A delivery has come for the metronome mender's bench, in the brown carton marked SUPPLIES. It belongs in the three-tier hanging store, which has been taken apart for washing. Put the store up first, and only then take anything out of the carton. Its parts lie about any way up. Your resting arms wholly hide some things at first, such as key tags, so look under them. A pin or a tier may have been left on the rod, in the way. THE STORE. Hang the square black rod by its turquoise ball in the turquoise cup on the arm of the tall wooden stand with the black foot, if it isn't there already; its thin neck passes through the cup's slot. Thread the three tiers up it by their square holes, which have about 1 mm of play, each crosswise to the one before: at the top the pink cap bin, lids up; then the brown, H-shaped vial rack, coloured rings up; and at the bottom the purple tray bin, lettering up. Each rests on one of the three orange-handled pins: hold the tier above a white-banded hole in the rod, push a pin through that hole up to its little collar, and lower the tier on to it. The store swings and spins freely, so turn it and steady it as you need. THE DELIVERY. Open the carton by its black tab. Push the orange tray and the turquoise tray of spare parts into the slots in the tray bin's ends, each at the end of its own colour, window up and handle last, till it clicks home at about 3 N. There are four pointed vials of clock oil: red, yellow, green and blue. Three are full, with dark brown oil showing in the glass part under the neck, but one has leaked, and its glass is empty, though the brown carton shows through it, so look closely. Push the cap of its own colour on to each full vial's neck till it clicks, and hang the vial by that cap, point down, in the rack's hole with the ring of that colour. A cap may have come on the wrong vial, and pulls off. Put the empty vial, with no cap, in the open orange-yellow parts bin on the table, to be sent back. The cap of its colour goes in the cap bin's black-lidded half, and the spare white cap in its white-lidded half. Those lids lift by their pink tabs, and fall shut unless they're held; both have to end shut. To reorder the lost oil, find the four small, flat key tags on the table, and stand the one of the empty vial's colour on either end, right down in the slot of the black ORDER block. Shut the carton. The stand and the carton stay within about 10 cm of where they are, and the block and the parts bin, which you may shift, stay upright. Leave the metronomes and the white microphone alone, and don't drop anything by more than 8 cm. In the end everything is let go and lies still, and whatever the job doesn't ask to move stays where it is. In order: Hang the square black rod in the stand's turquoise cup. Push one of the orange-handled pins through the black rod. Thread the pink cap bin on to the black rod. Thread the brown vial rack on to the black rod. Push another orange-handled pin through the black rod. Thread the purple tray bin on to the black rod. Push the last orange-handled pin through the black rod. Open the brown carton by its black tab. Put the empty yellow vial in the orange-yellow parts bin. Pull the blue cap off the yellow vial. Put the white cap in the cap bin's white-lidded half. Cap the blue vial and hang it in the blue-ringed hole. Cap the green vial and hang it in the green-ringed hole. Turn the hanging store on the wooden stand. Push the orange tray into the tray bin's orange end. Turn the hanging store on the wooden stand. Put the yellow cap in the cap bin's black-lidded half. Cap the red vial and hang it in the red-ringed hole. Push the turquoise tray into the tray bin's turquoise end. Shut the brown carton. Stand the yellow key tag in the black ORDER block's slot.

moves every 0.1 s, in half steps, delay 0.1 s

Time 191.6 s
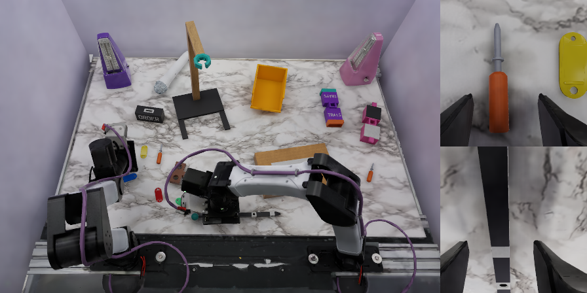C559 R515728329498600501494499600043 L431726378498555583600498504043

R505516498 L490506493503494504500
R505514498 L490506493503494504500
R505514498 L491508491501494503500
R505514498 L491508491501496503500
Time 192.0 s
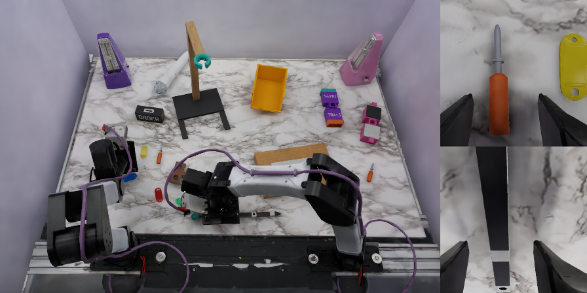C559 R515729329498600501494499600043 L431726378498554584600498504043

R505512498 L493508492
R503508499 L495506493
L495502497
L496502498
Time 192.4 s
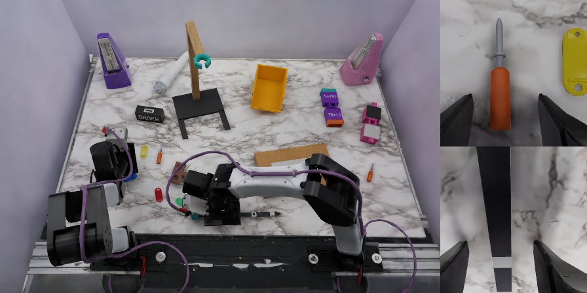C559 R516731328499600501494499600043 L431727377497554584600499505043

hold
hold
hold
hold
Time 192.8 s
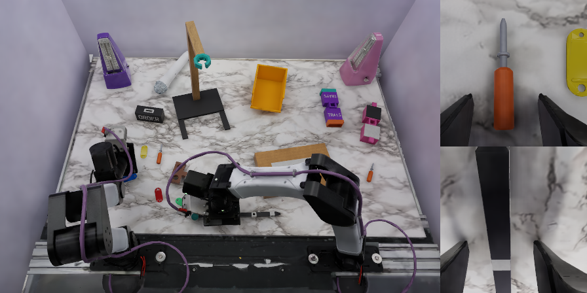C559 R515731329498600501494499600043 L430727377496553584600499506043

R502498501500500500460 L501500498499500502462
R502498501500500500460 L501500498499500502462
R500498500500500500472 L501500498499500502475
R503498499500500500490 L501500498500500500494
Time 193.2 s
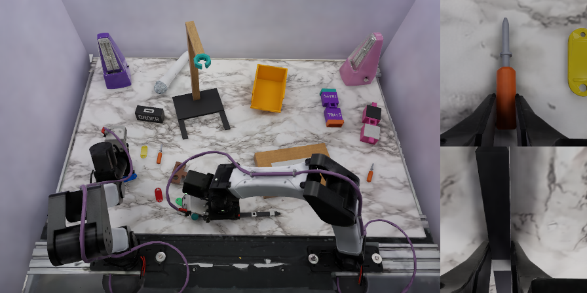C559 R515731329498600501494499600012 L430727377495553584600499506012

R502498501500500500489 L503500499500500500494
R502498501500500500489 L503500499500500500493
hold
hold
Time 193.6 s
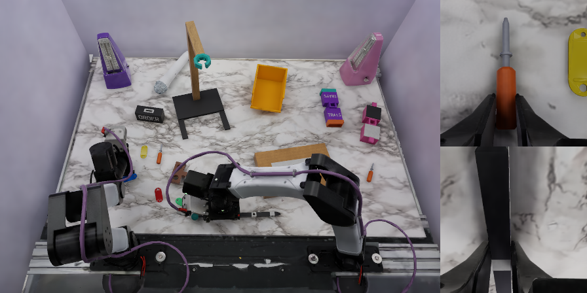C559 R515731329498600501495499600012 L430727377495553584600499506012

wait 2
R498458499 L498468504
R496416500501500503490 L498436508502500501490
R493390510504506509490 L500414509
R487370522511512519490 L499402515
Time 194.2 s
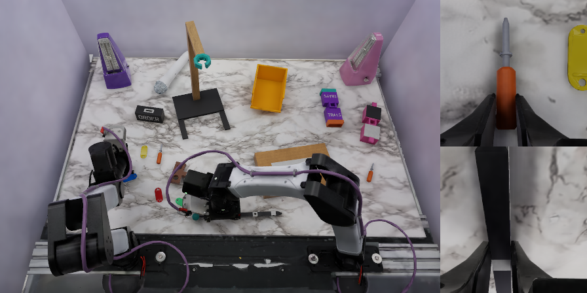C559 R516728328500600500495500600012 L430724376494553585600500507012

R480370535517520533490 L503452504
R475378546522524540490 L505502489487502496490
R473386554523526543490 L506526487487502496490
R466390559526528546490 L506520492488502496490
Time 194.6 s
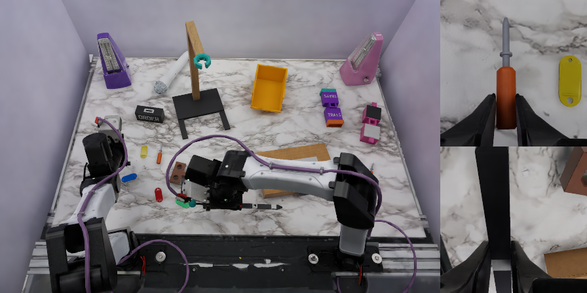C559 R514713332488599507502493600012 L429714378494550586600500507012

R464414545521520539490 L504510497495502497490
R459408547522520542490 L504508497
R455402549522520545490 L504506500
R457408546522518542490 L503506499
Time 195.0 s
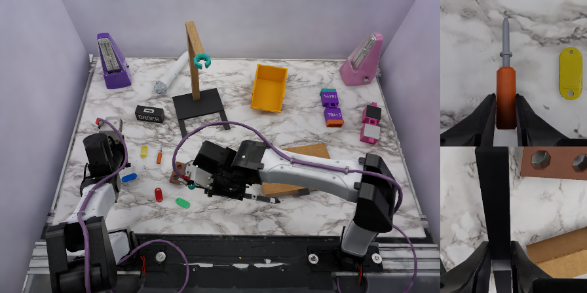C559 R513705337477596516513487598012 L430716377494552585600500507012

R454392556525522548490 L503504499
R453380559527522554490
R454396551523518547490
R455388558526520551490 L503498504
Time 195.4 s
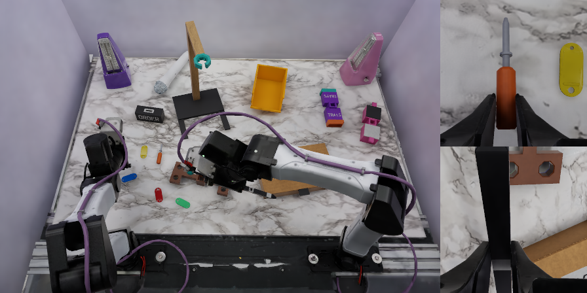C559 R511697342467591525523482596012 L430717377494554584600500507012

R454384562528522552490 L503496504
R455384569529526555490 L502494505
R458384575530528557490 L502492505
R457380581532530561490 L502492505
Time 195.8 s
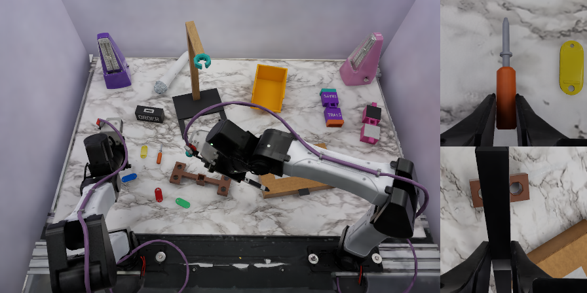C559 R509689348457583535534479591012 L430717376494554584600500507012

R458378584534530562490 L500492504
R459380587534530562490 L500494504
R459382587534530562490 L500494504
R459386591534528562490 L500494504
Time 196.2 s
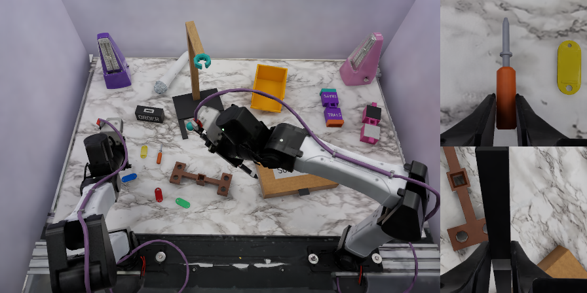C559 R506679358447569550550478584012 L430717376495554584600499506012

R459386596534528562490 L500494504
R460386598536528563490 L498494504
R460384603536530563490 L498494504
R460386603536530563490 L499496502
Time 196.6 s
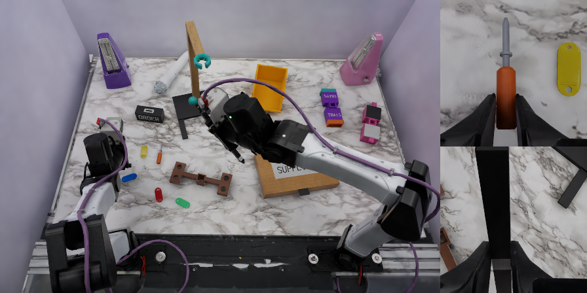C559 R503672369443552563564480574012 L430717377495554584600499506012

R460388603536530563490
R463396598534526557490
R466400586531524554490
R473400572530520548490
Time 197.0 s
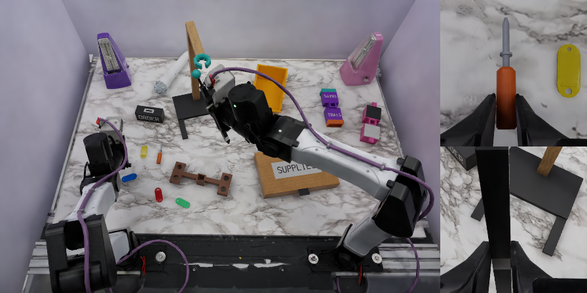C559 R499665382444533576576486563012 L430716377495554584600499506012

R476400557527516545490
R480402550526514542490
R481404547525512539490
R483408543524510537490
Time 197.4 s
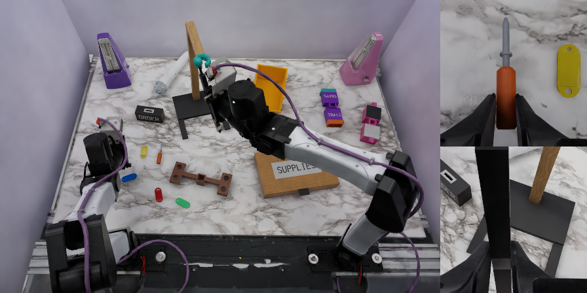C559 R497662388446523581582490557012 L430716377495554584600499506012

R485410539523510534490
R486410538524508532490
R485408535524508532490
R485408535524508532490
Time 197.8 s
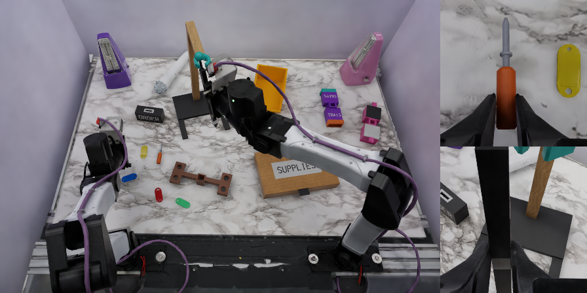C559 R496661392448518583584492554012 L430716377495554584600499506012

R487408531522508531490
R489410526522506529490
R491412522521504526490
R493414519519504525490
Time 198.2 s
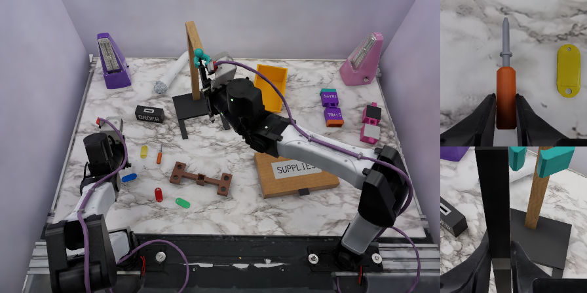C559 R495660394449514585585494552012 L430716377495554584600499506012

R494416517517504524490
R492418516518502522490
R492420516516502521490
R493428514514502521490
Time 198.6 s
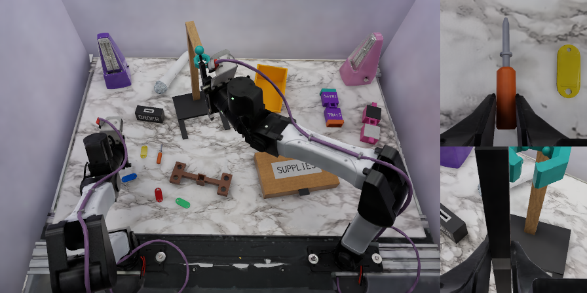C559 R495657395449511585585495552012 L430716377495553584600499506012

R496448509512502517490
R498472504506500510490
R497492501
hold
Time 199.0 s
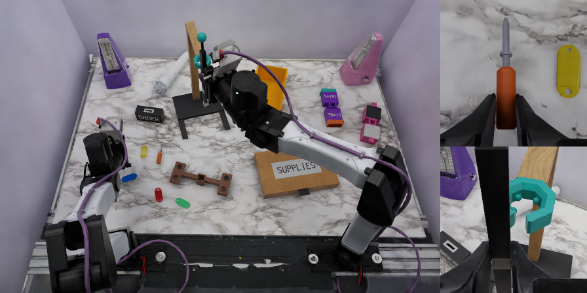C559 R494649396449502586586499551012 L430716377495553584600499506012

R498506499
R498506499
R498504499
R499504497
hold
R499504497
hold
R498504499
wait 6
R504534502497502496490
R508564506495504493490
R508564506495504493490
R509572509495504493490
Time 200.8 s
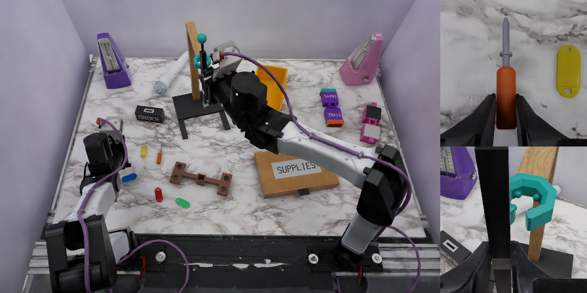C559 R494652397449503586586498551012 L430716377495553584600499506012

R509564509497506496490
R500532513501502503490
R489504517504498506490
R488492523504498504490
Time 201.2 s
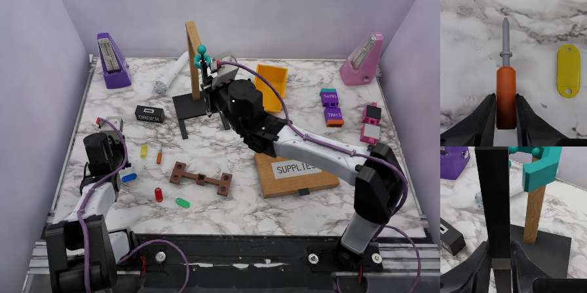C559 R495660398451508587587497550012 L430716377495553584600499506012

R490488524504498504490
R489480526504498504490
R490484529
R488486532
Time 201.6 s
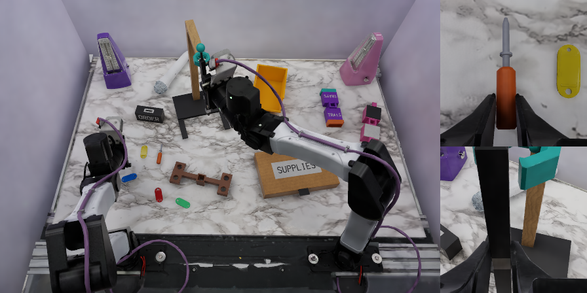C559 R494661401451508587587497550012 L430716377495553584600499506012

R488492532
R494490526503500504490
R501488521504504504490
R502502510502502501490
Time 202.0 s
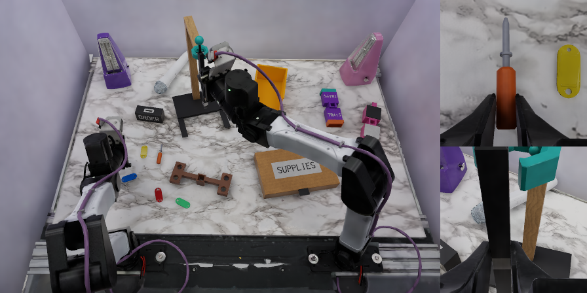C559 R493659405450506587587498550012 L430716377495553584600499506012

R501512507
R499520506500498500490
R498526504
R499532502499498497490
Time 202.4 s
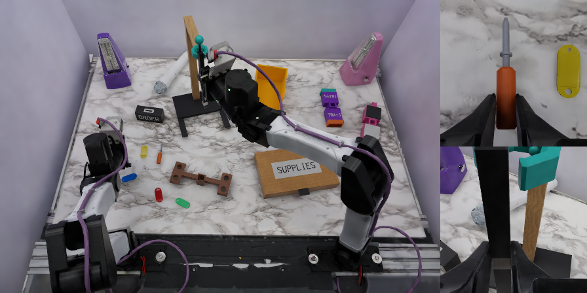C559 R493659406450505587587498550012 L430716377495553584600499506012

R499534502
R502526505501502498490
R504520509502504501490
R504520509
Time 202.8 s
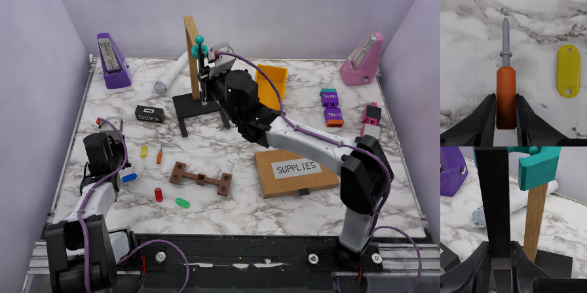C559 R492659406450504587587499550012 L430716377495553584600499506012

R504520506
R504522504
R504522504
R504522504
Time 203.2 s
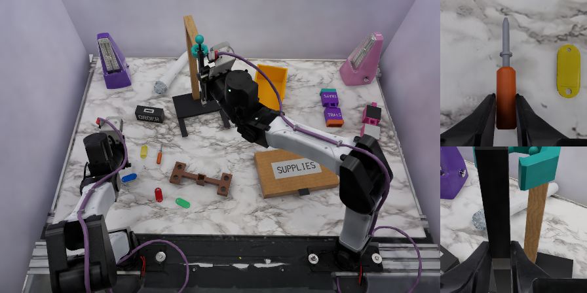C559 R492659406450503587587499550012 L430716377495553584600499506012

R505522503
R505522503
R505520503
R504518504496502496490
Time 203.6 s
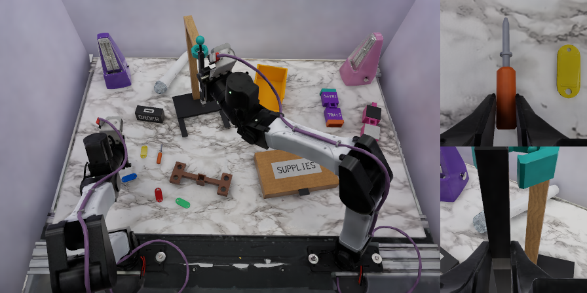C559 R492660406450501587587500550012 L430716377495553584600499506012

R504516504496502496490
R504514504496502496490
R504512502
R502510501
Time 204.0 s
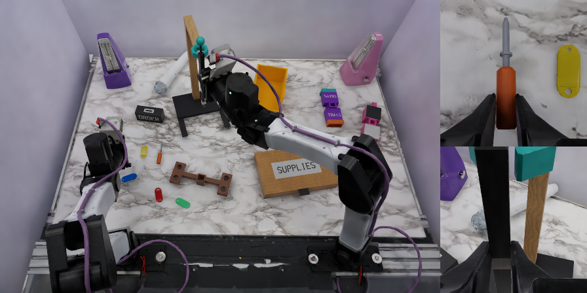C559 R493661407451502587587499549012 L430716377495553584600499506012

R503508499
R503506499
R501504498
hold
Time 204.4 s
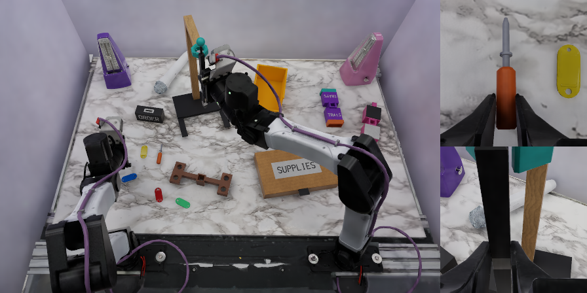C559 R493662407451503587587499549012 L430716377495553584600499506012

hold
R498496499
R498494499
R498494499
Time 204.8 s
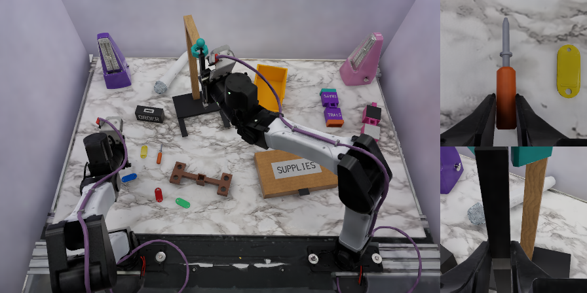C559 R493662407452504587587498549012 L430716377495553584600499506012

R498494499
R498494499
R498494499
R498494499
R498488490504498502490
R497480479504496504490
R496482471504494504490
R495482466504494504490
R499482466504494504490
R500472464506494505490
R503466463508494506490
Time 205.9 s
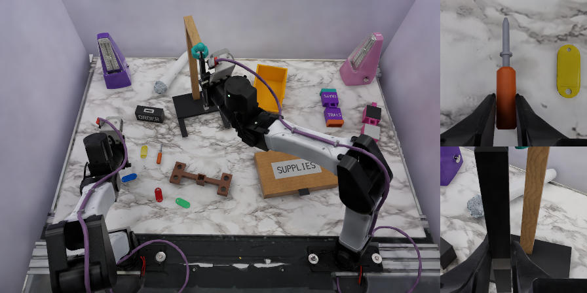C559 R493665405451507587587498549012 L430716377495553584600499506012

R503464463509494509490
R502464465509494509490
R501462467511492510490
R501460467511492510490
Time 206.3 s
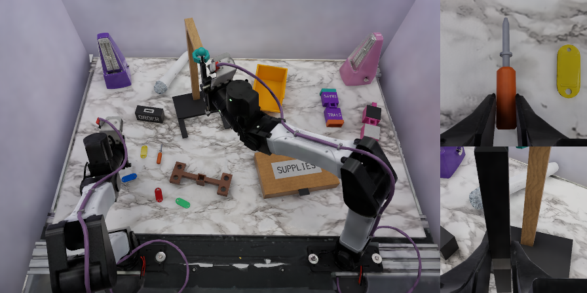C559 R494666403450508586587497550012 L430716377495553584600499506012

R500458464511492510490
R504448466509494509490
R505438467510496507490
R508420470509498509490
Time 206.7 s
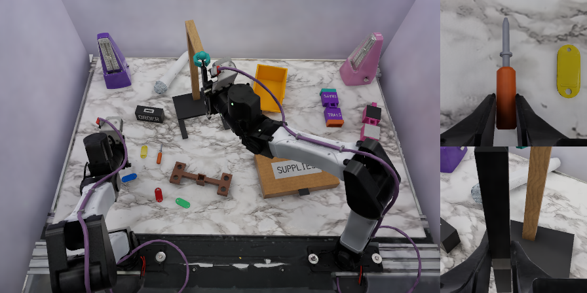C559 R495668401450508586586497551012 L430716377495553584600499506012

R510404471511498510490
R508404475512498512490
R505402480514498516490
R503406481514498516490
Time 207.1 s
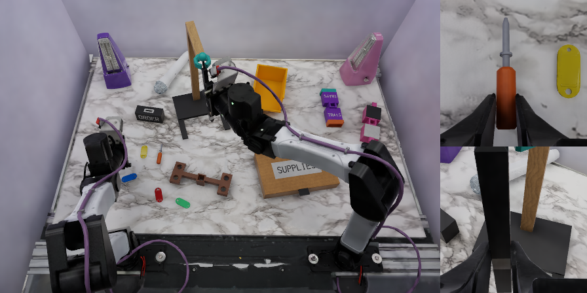C559 R496667399450512586586496551012 L430716377495553584600499506012

R502412483514498516490
R502412483514498516490
R502410483516498517490
R501414485514498516490
